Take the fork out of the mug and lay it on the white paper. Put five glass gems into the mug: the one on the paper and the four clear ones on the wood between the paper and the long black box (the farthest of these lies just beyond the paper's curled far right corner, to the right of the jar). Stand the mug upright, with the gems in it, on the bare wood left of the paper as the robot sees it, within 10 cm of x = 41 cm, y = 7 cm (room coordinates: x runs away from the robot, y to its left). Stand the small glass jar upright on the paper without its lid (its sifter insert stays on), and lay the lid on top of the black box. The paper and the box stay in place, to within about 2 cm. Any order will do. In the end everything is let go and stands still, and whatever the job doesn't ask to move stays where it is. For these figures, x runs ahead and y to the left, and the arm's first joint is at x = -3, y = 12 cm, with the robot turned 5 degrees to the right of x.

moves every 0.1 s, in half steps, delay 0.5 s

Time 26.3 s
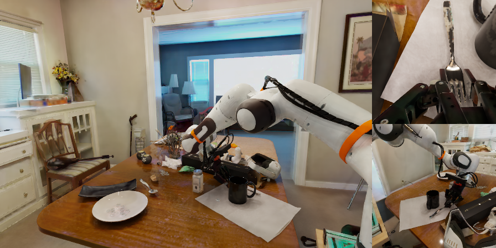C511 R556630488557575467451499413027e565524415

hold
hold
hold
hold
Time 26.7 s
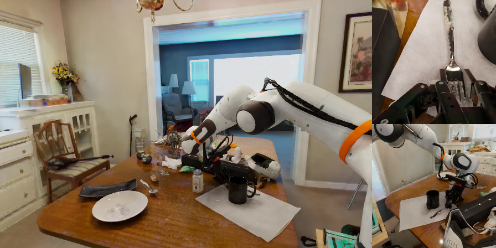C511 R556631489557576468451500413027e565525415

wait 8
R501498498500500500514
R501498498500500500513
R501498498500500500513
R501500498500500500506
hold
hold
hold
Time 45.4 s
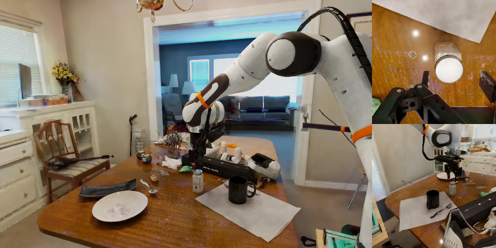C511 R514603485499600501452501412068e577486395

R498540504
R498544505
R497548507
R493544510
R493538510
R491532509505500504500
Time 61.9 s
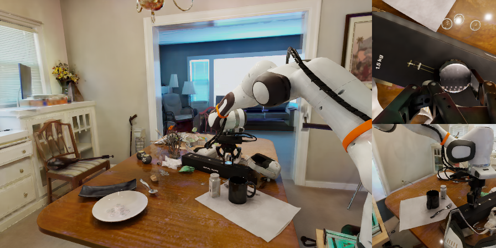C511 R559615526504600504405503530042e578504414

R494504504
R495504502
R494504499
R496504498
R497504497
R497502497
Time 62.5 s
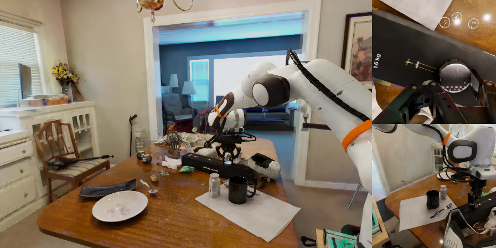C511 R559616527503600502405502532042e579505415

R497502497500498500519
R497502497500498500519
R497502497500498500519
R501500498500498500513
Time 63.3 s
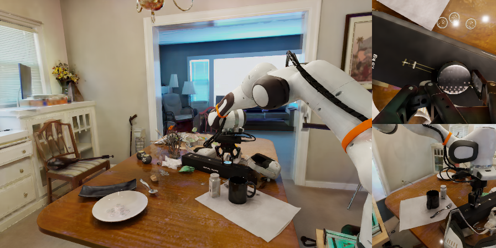C511 R558617526502600501405501531057e579506416

R504492502
R504492502
R504492502
R502494501
R501468498
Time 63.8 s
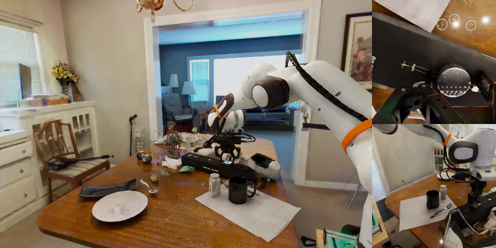C511 R558617526502600501405502531061e579507416

R499442497
R486434483500508500500
R475434467498516499500
R458456446496528498500
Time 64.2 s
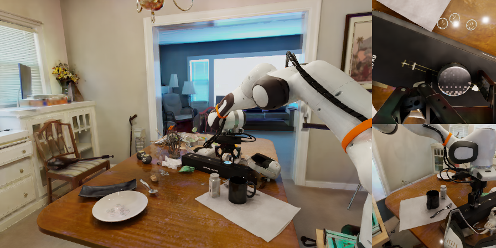C511 R558617527502600501405501531061e579506416

R446480430497538497500
R444510425497546497495
R448530424497550497495
R465554441500552496481
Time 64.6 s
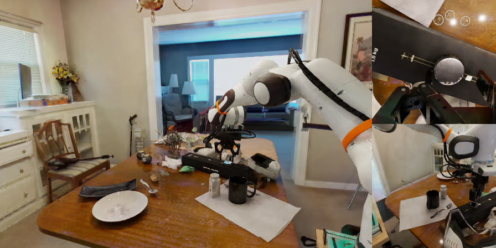C511 R557610528500600503405499532061e579504414

R479570458500552496486
R494576473501548498474
R503576488502542496483
R506566496502534496488
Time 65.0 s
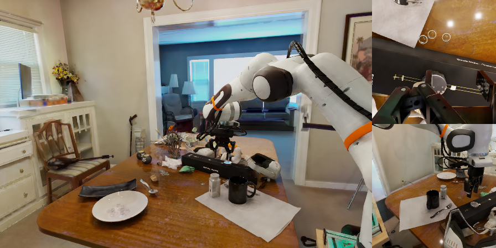C511 R548607521500600502411499546059e576500410

R506558501502526496491
R504548502503518497500
R501540503503514497500
R501528503503510497500
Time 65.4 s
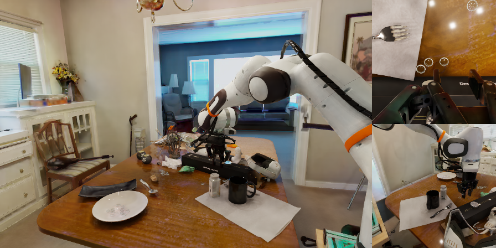C511 R543617514501600500425501567037e572502408

R499524502503508497500
R499522502503508497500
R499524502503508497500
R499528502502506496500
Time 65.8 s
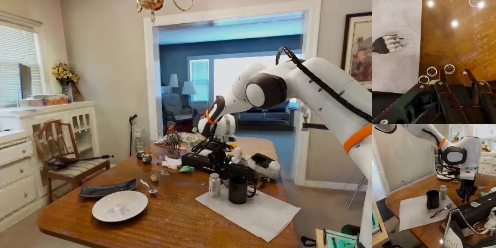C511 R544623514501600499431501572028e571505409

R501530503502506496500
R498526504503506499500
R496520505503506499500
R496514505
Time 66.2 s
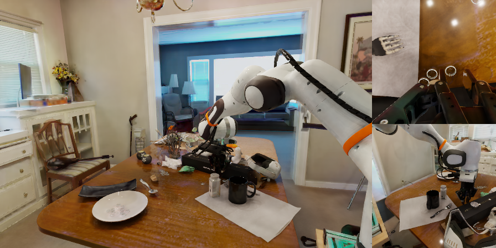C511 R544626514501600500432501573028e570506410

R496510505
R496508505
R496508505
R496508505
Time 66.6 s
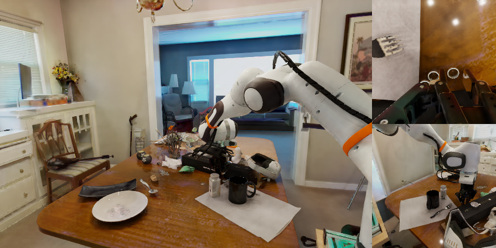C511 R545629514502600500433501574028e570507411

R497506503
R497504503
hold
hold
hold
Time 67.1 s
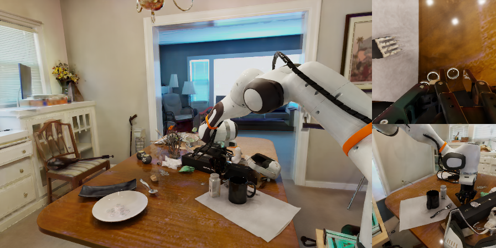C511 R545629514502600500433501575028e569508411

hold
hold
R503504499
R504510500
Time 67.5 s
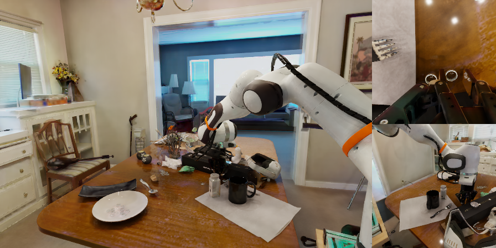C511 R544630514502600501434501575028e569509411

R504512500
R504514502
R502514501
R501510503
R499506502
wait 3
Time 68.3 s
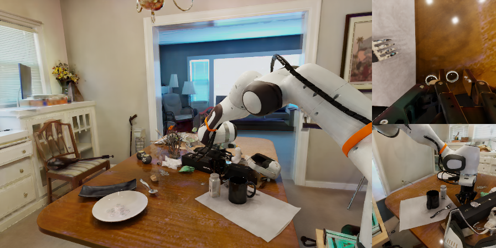C511 R545632514503600501434501575028e569510411

R499502502500500500472
R499502502500500500472
R500502500500500500475
R500500500500500500484
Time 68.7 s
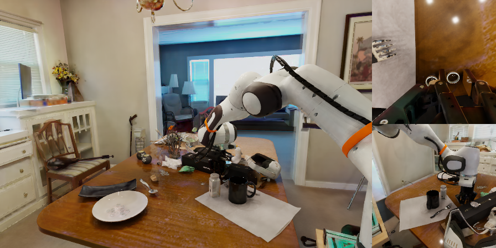C511 R545632514503600501434501575028e568510411

R502500501500500500486
R502500501500500500486
R502500501500500500486
hold
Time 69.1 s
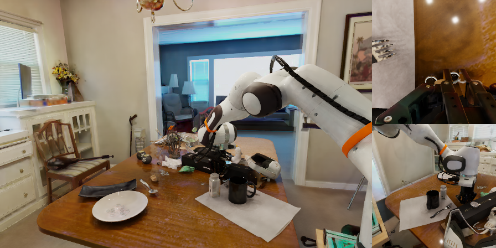C511 R544632514503600501434501575015e568510411

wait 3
R501474494
R503446488
R508428467
R515416443
R521416413
R528420394
R532424385
R532428383
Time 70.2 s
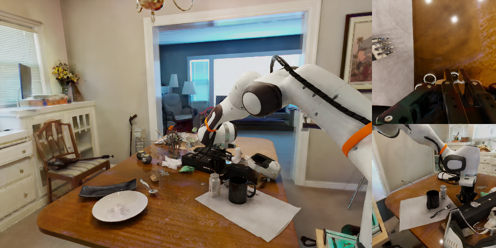C511 R545630515502600502434500576015e569509411

R532430383
R532432383
R533436381
R534440379
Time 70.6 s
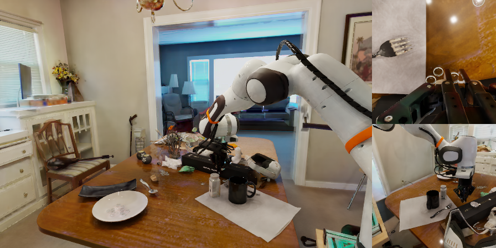C511 R546619508502600502434500576015e571498404

R534450375
R533458372
R533472372
R531480372
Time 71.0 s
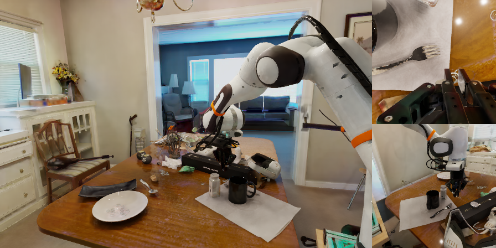C511 R549610497503600502435501576015e575487395

R531490376
R530496378
R523520401
R515538423
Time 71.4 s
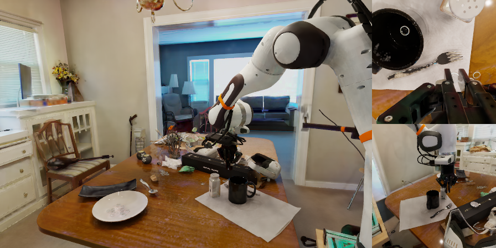C511 R553605484504600502435501576015e582478386

R511536446
R505540465
R498538475
R495540482
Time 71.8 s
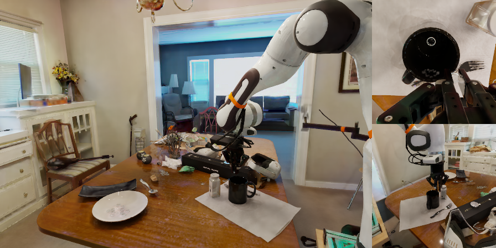C511 R557605472504600501435502576015e589473380

R496538485
R498532486497494501490
R499526487497494501490
R500524489499494502490
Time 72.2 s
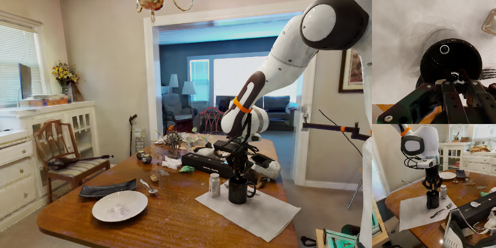C511 R559610467503600502436501577015e590472379

R500522489499494502490
R500522489497494501490
R499522487497494501490
R499516487497494503490
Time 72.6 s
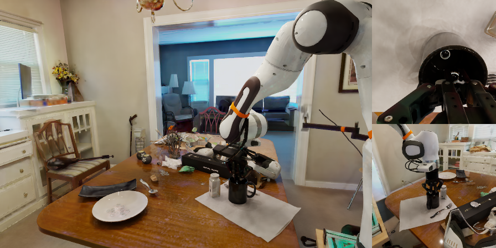C511 R558615466504600502436501577015e587474380

R499510488498494504490
R500504489499494502490
R500502489
R499502487497494501490
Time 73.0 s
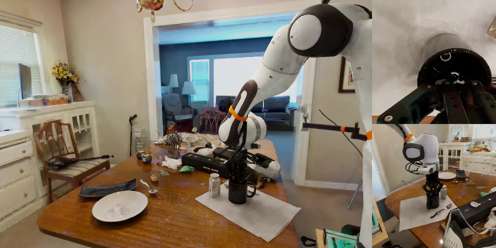C511 R558617466504600502436501577015e585475381

R499502487497494501490
R501502487
R503502488
R502500490
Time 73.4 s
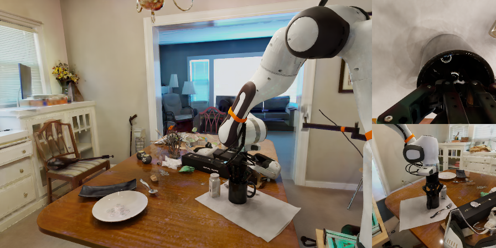C511 R558618467503600502436500577015e584475382

R501498494
R500496496
R500496496
R500496496
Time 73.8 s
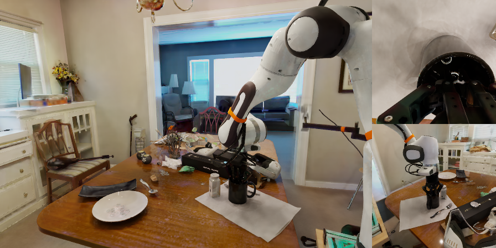C511 R558619466503600502434501575015e584475382

R499496497
R498496499
hold
hold
